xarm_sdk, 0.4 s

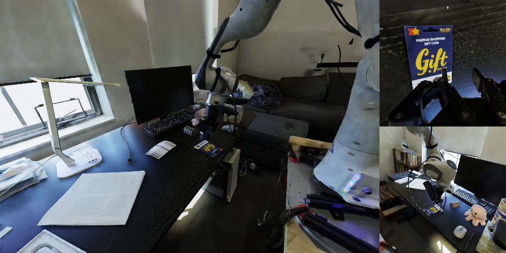R 504 -35 76, 10 40 -91, 21 89 41, 45. Camera 215 531 452, 50 -75 -44, -84 -54 -5
arm.set_servo_cartesian([503.6, -34.8, 76.1, 155.9, 0.1, 166.4])
arm.set_gripper_position(434)

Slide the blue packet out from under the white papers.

arm.set_servo_cartesian([517.4, -30.0, 61.0, 153.1, 0.0, 166.5])
arm.set_gripper_position(436)
